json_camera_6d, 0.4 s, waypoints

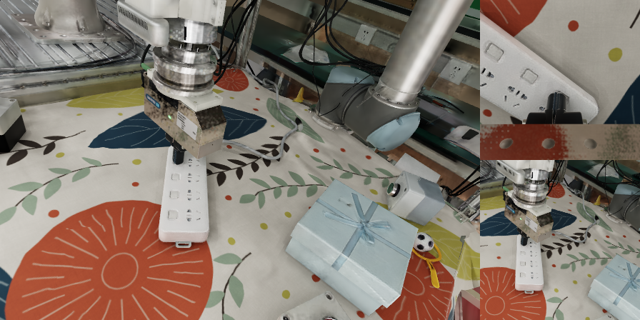R -114 -5 503, -21 76 61, -70 -55 45, 0. Camera 368, 21 -76 -61
{"arm": {"position": [-0.114, -0.005, 0.503], "rotation": [-0.683, 0.335, -0.649, -0.701, -0.551, 0.453], "gripper": 0.000}}

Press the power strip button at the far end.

{"arm": {"position": [-0.100, 0.017, 0.434], "rotation": [-0.683, 0.334, -0.650, -0.700, -0.551, 0.453], "gripper": 0.000}}
